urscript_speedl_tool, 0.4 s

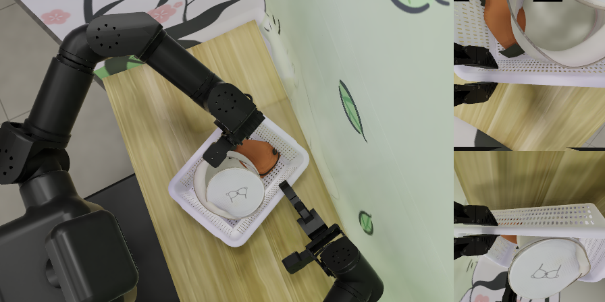R 164 1120 71, -40 56 72, -45 -81 38, 16. L 0 1117 259, -7 96 26, -75 -22 62, 26. Camera 1243, 0 99 16, 100 0 0

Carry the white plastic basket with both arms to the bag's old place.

speedl(in_tool([0.006, -0.032, 0.021, 0.00, 0.00, 0.00]), a=5) # right
rq_move(255) # right
speedl(in_tool([0.007, -0.009, 0.039, 0.00, 0.00, 0.00]), a=5) # left
rq_move(255) # left
